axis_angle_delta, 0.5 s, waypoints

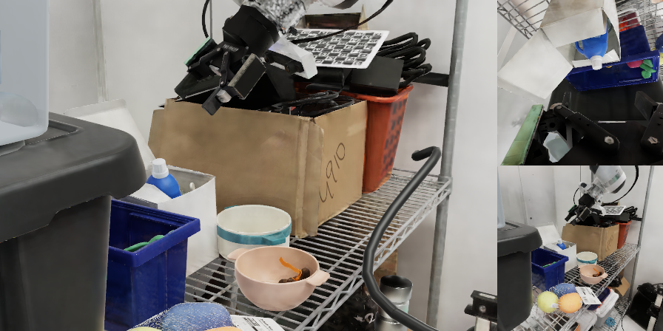R 800 -88 262, 31 64 -70, -93 35 -9, 88. Camera 179 578 451, 58 -76 -30, -79 -61 0

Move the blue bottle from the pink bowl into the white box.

position: 0.2 -0.1 0.0; rotation: 0.18 -0.96 0.20 0.5; gripper: 8.8
